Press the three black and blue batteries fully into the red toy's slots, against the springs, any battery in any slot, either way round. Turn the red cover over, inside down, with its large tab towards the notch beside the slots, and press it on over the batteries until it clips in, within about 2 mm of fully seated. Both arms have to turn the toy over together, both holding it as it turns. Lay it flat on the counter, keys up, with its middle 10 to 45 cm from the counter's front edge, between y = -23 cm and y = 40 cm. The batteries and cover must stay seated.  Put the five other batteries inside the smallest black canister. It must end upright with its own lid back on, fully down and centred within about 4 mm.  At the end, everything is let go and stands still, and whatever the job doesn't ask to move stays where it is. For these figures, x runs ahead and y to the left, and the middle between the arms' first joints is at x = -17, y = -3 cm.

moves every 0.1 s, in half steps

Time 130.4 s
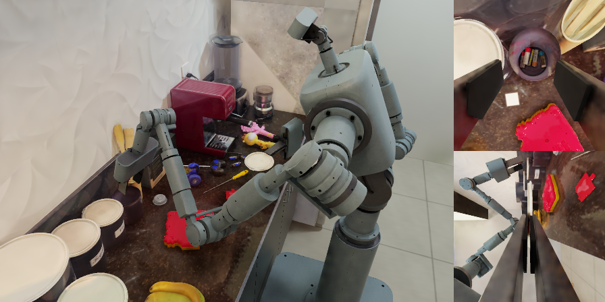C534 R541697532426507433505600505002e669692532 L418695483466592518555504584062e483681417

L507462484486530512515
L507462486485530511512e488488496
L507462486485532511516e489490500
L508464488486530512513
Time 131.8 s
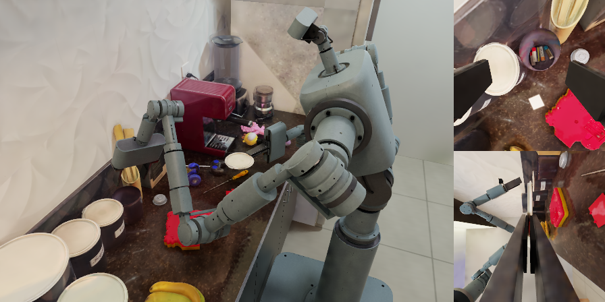C534 R518698532421498439502600494002e654700536 L420685480461591516575521563089e478677414

R317498459480508504500e379550526
R303496441486506502500e364544532
R302496419491504499500e355534536
R309500408497504497500e351520537
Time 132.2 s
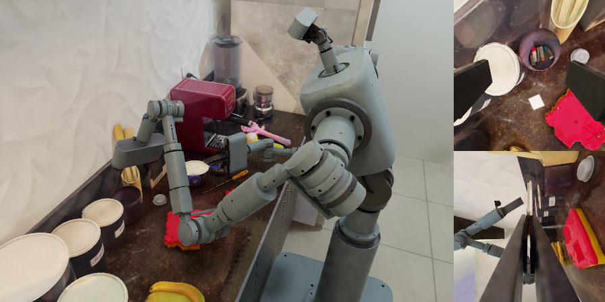C534 R481699521418492444501599484002e630708541 L420685480461591516575521563089e478677414

R323500402505502496500e350508540
R339504408513502495500e354494539
R359508424520504496500e366484536
R380506445522506500500e384478533
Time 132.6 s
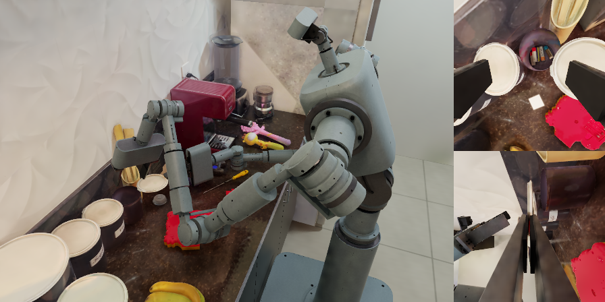C534 R442702502415501448505600494002e597707550 L420685480461591516575521563089e478677414

R406508465520506501500e406476528
R431506481517506499500e430478520
R461500490511504500500e461486510
R485498495e484494504
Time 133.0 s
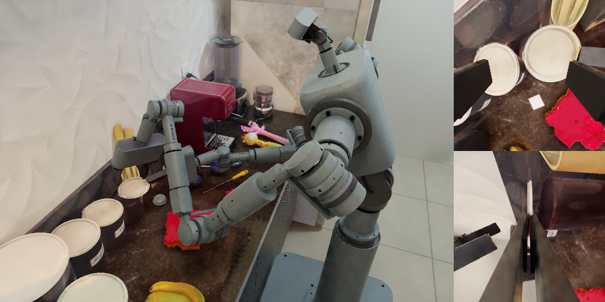C534 R429702498413506451505600503002e584703554 L420685480461591516575521563089e478677414

hold
hold
hold
hold
R494506500e495496493
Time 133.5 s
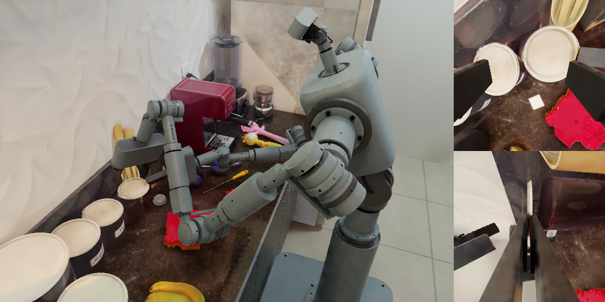C534 R429703498413506451505600504002e583702553 L420685480461591516575521563089e478677414

R478522500e483488481
R469532498e476482473
R475524497e478484479
R490508497e492494490
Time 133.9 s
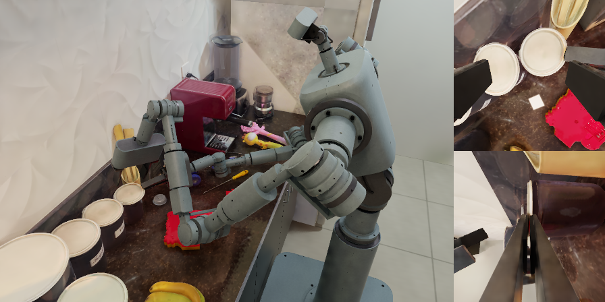C534 R425708497413507451505600504002e580700549 L420685480461591516575521563089e478677414

hold
hold
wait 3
R496502502
R496502502
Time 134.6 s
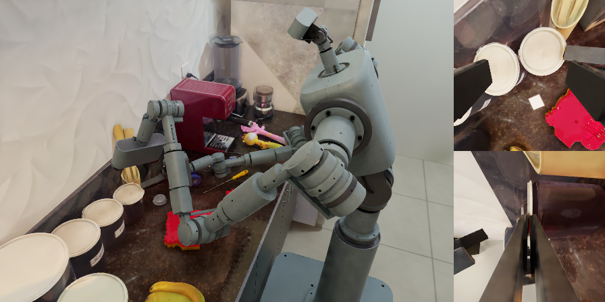C534 R424708497413507451505600504002e579699549 L420685480461591516575521563089e478677414

R496500502
R494500502
R494500502
R496500502e493500516
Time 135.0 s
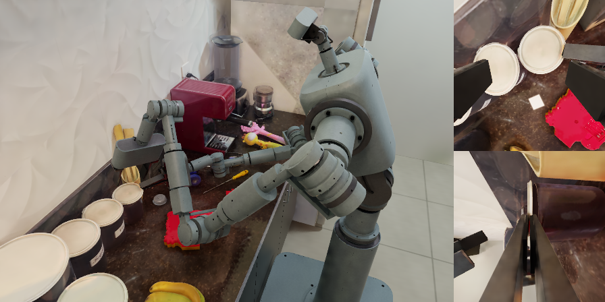C534 R423708498413506451505600504002e578699549 L420685480461591516575521563089e478677414

R496500500e493502516
R497502499
R498502501
R500504500499500503500
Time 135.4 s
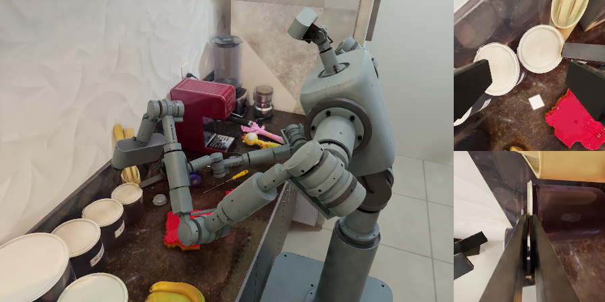C534 R422709498413506451505600504002e577699551 L420685480461591516575521563089e478677414

hold
R498502501
R500504500499500503500
R500506500
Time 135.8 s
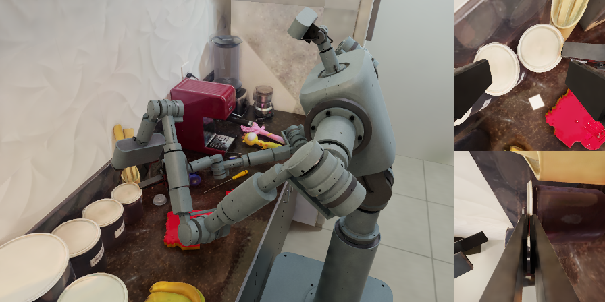C534 R422709498413504451503600504002e577698549 L420685480461591516575521563089e478677414

R500506500e499500503
R500504500499500503500e498500505
R499504498
R500504500498500501500
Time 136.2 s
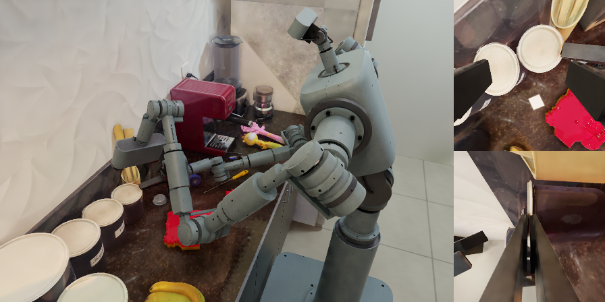C534 R422710498413502451501600502002e577698549 L420685480461591516575521563089e478677414

R501506502
R500506500499500503500
R500504500
R500504500498500501500
